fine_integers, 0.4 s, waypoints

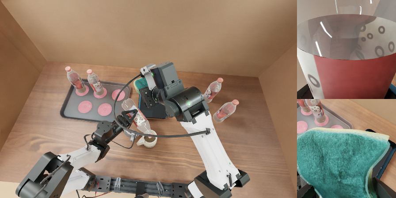R 340 -4 389, 55 41 -73, 59 -81 0, 54. L 324 63 177, 77 -62 -13, 0 20 -98, 62. Camera 26 -20 895, 48 2 -88, 8 -100 2
33962,-423,38906,-25887,-8455,-10224,5418,32440,6297,17671,-7100,18352,-14971,6228

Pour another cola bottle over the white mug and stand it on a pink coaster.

33355,889,37821,-25996,-8916,-9596,2980,32471,6222,17646,-7199,18306,-14940,4915
